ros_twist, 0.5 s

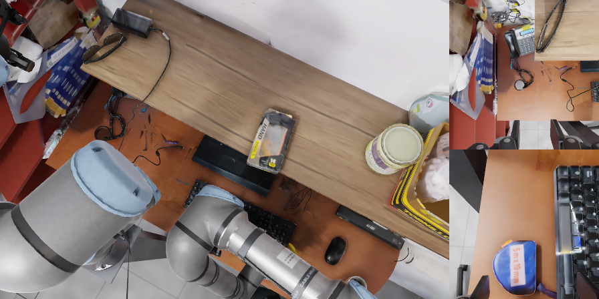R 176 61 72, -1 34 -94, 100 10 2, 87. L 295 643 781, 18 0 -98, 0 -100 0, 35. Camera 131 -1 1724, 21 11 -97, 47 -88 0

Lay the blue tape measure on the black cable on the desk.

right_twist: {linear: {x: 0.002, y: 0.002, z: 0.000}, angular: {x: 0.00, y: 0.01, z: -0.01}}
right_gripper: {position: 0.088}
left_twist: {linear: {x: 0.000, y: 0.000, z: 0.000}, angular: {x: 0.00, y: 0.00, z: 0.00}}
left_gripper: {position: 0.035}
